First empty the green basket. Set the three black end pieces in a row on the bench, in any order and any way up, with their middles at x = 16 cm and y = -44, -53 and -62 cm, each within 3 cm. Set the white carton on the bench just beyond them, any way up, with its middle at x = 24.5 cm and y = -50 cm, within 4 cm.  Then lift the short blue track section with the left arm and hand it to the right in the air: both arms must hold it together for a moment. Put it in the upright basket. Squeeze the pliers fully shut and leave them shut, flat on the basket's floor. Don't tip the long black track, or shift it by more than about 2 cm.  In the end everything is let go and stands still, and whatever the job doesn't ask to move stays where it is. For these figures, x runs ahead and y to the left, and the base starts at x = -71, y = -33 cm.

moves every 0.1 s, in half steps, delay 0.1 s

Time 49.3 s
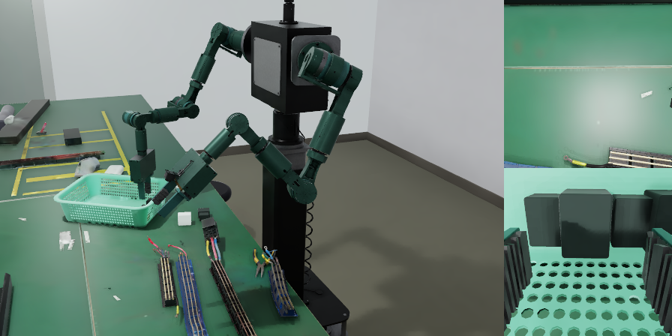C520 R394705733500600500522500598051e436630788 L437641565431567474467502594080e537641593 E500550

R500522500
R500526500
R500528500
R500528500
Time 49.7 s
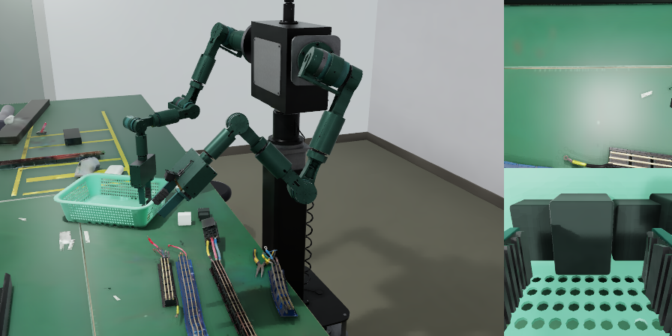C520 R394711733500600500523500597051e436630788 L437641565431567474467502594080e537641593 E500550

R501526498
R500526500
R500522500
R500510500
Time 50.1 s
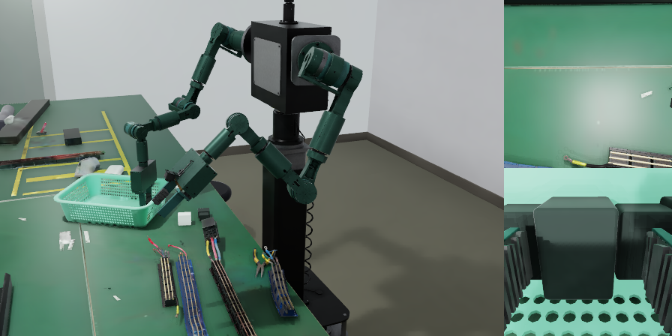C520 R394717733500600500523500597051e436630787 L437641565431567474467502594080e537641593 E500550

hold
R501500498500500500471
R501500498500500500471
R500500500500500500480
